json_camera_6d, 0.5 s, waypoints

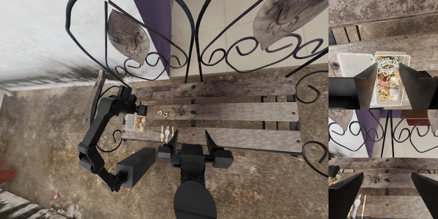R 87 78 326, 15 -72 67, 97 -3 -25, 86. L -173 10 665, 26 13 96, 96 9 -27, 36. Camera 645, -25 -11 -96
{"right": {"position": [0.087, 0.078, 0.326], "rotation": [-0.199, -0.690, -0.696, 0.968, -0.027, -0.250], "gripper": 0.086}, "left": {"position": [-0.173, 0.010, 0.665], "rotation": [0.119, -0.988, 0.100, 0.959, 0.089, -0.269], "gripper": 0.036}}

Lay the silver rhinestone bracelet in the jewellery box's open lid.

{"right": {"position": [0.087, 0.078, 0.326], "rotation": [-0.200, -0.689, -0.696, 0.968, -0.027, -0.250], "gripper": 0.086}, "left": {"position": [-0.180, 0.009, 0.663], "rotation": [0.125, -0.988, 0.095, 0.959, 0.096, -0.268], "gripper": 0.032}}
